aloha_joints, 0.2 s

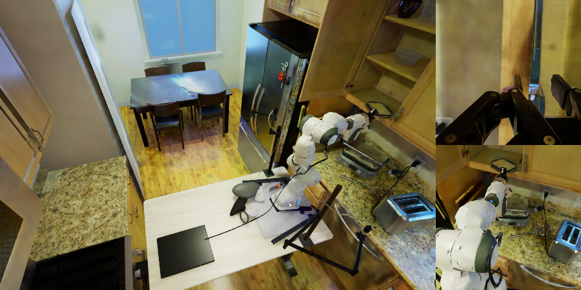R joints 8 -15 2 -142 -6 208 95, 617 138 520, 96 23 -15, 15 3 99, 35. Camera -834 -745 1411, 23 70 -67, 95 -31 0
[0.145, -0.268, 0.042, -2.481, -0.096, 3.633, 1.654, 0.42]

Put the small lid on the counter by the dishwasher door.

[0.133, -0.164, 0.065, -2.372, -0.070, 3.625, 1.625, 0.42]
